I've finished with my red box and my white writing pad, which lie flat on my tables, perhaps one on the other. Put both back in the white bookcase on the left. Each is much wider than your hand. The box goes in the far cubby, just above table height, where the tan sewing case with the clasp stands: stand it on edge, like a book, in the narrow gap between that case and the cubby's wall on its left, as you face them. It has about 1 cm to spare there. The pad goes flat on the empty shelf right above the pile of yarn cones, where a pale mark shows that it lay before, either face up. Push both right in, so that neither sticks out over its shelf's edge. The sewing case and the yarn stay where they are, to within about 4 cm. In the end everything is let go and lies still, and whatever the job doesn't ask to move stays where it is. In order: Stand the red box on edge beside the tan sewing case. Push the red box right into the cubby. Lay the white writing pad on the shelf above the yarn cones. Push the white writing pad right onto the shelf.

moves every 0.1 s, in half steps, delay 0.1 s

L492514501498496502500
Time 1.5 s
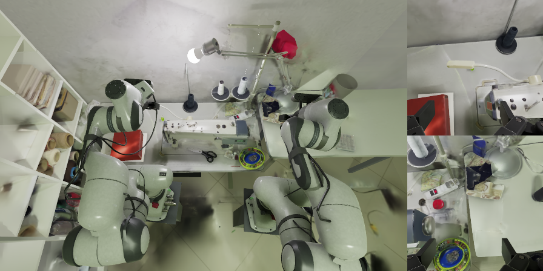C563 R606706380504589545600500491088e578657233 L428706397503589545600501492088e433655249

L484528503496492502500
L467554505492486503500
L459568511490482505500
L447584510484480505500
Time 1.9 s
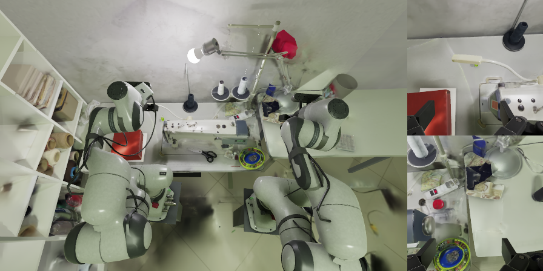C563 R606706380504589545600500491088e578657233 L423714398499591541600502499088e435652252

L443588510482478505500
L437590509480480500495
L439590509480484498495
L437588509480486496495
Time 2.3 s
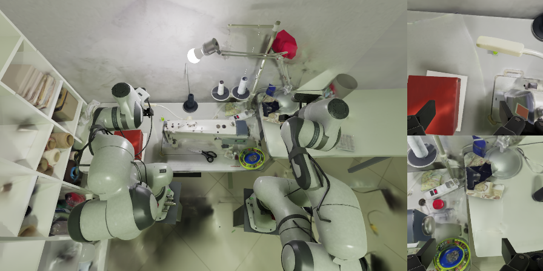C563 R606706380504589545600500491088e578657233 L411732398493596527599504514085e438641268

L435586513480488494500
L435586515481492492500
L432586517483498493500
L432584523484502495500
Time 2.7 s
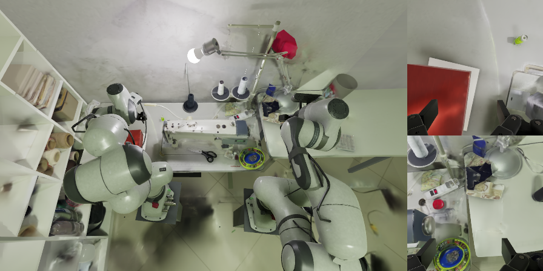C563 R606706380504589545600500491088e578657233 L398751400496599512598502520082e434632292

L434582527486504495500
L437578533490508495500
L439574537494510498500
L453558536500512498500
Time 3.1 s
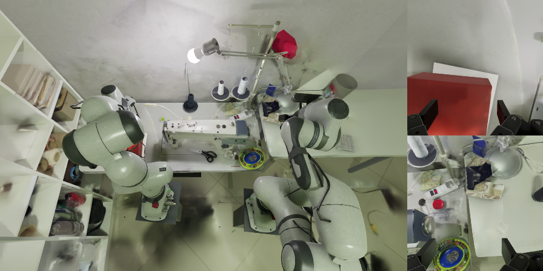C563 R606706380504589545600500491088e578657233 L385768405499600503599501516082e426631318

L461548535502512498500
L474530526502510498500
L478524518500506500500
L491510509
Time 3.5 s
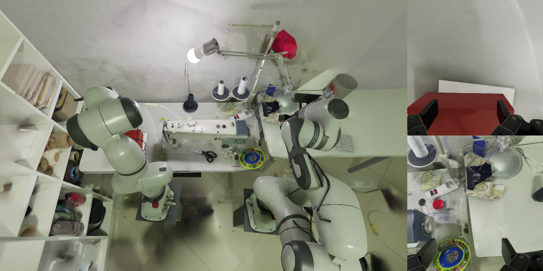C563 R606706380504589545600500491088e578657233 L377777411500600503600500508082e422634332

L498504504
hold
hold
L500528500
L498558500
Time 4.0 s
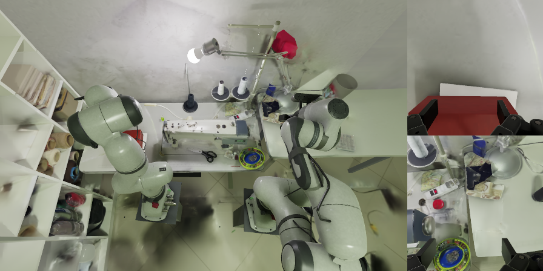C563 R606706380504589545600500491088e578657233 L377779411500600503600500508082e421635335

L498554500
L498550502502498500500
L498546500
L500544476
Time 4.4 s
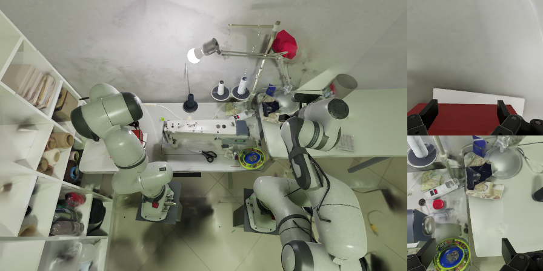C563 R606706380504589545600500491088e578657233 L377789411500600503600500509082e419638342

L505524458
L513494441500504500500
L512494423500508500500
L506500450
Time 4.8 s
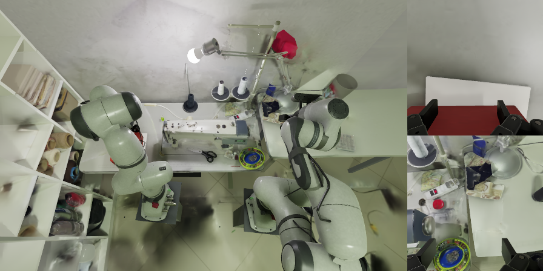C563 R606706380504589545600500491088e578657233 L378793403500600503600500507082e419638342

L506502450500504500500
L509502442498508500500
L506502448
L507502442500504500500
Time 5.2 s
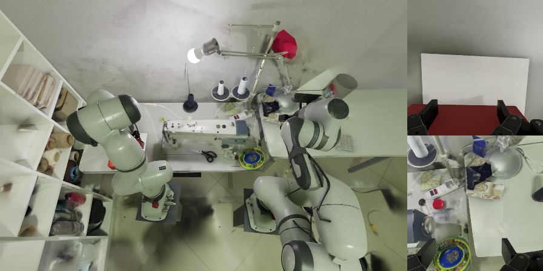C563 R606706380504589545600500491088e578657233 L379793392500600504600500502082e419635336

L507502442500506500500
L506502450
L505500442498504500500
L507502440498508500500
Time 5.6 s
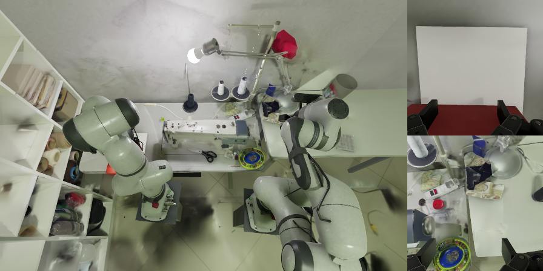C563 R606706380504589545600500491088e578657233 L380793383500600504600500499082e420633329

L506502446
L502456474
L502412504
L467400509508488495500
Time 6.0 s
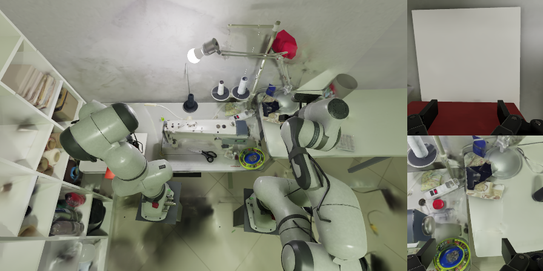C563 R606706380504589545600500491088e578657233 L381788377500600504600501496082e421631321

L438428501517478489500
L431474481521480484500
L444484472520482481500
L470490474515488485500
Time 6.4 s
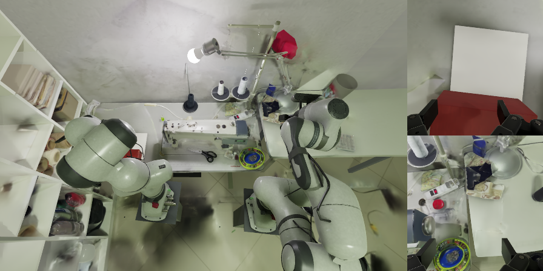C563 R606706380504589545600500491088e578657233 L369775375506599516599492510082e424630304

L475492466513488485500
L475498458516484481500
L473498458515490485500
L479498456515490485500
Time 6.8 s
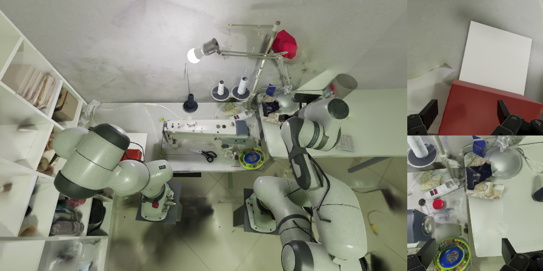C563 R606706380504589545600500491088e578657233 L363774367515595527596480519082e422631298

L484502455516484481500
L481504456513488485500
L484506455513488483505
L488510453514484479505
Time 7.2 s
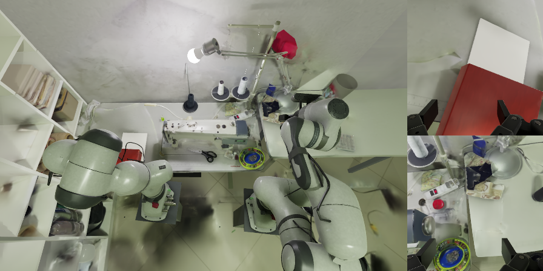C563 R606706380504589545600500491088e578657233 L359774357522589539591467525082e420632294

L483508457513490485500
L487506459513490485500
L493512459516482479500
L489518437520478477500
